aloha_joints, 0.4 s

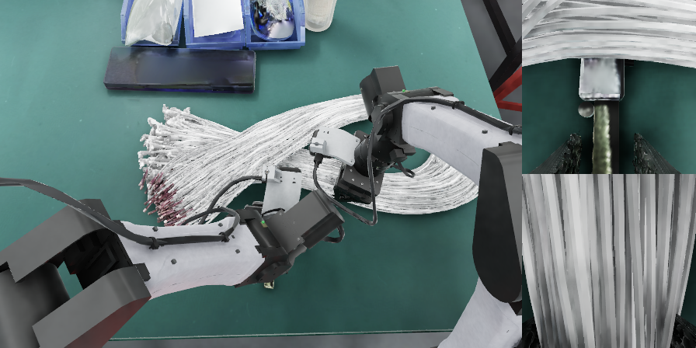R joints 9 109 69 -44 -13 -61, 348 -168 18, 7 24 -97, 94 -34 -1, 65. L joints -58 109 58 -12 -30 -44, 288 -42 17, 63 -7 -77, -12 -99 -1, 34. Camera -2 -1 712, 47 -2 -88, -2 -100 1
[-1.010, 1.903, 1.021, -0.215, -0.527, -0.763, 0.37, 0.157, 1.897, 1.210, -0.771, -0.226, -1.063, 0.69]

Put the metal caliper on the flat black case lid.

[-1.010, 1.903, 1.021, -0.215, -0.527, -0.763, 0.36, 0.151, 1.851, 1.382, -0.989, -0.230, -1.061, 0.26]
